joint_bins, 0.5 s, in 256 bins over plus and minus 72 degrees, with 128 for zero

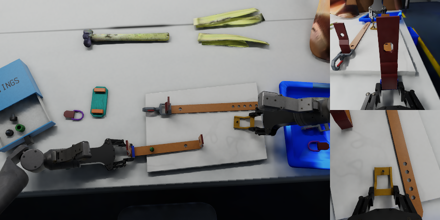R joints 80 59 -107 -71 44 1 56, 462 -269 47, 10 58 -81, 98 -17 0, 36. L joints -61 49 112 -67 -73 -39 -53, 397 102 24, 6 -97 -22, -100 -7 1, 33. Camera 279 3 850, 28 -2 -96, -6 -100 0

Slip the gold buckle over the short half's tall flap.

128 128 128 128 128 128 128 87 128 126 128 126 129 129 132 76
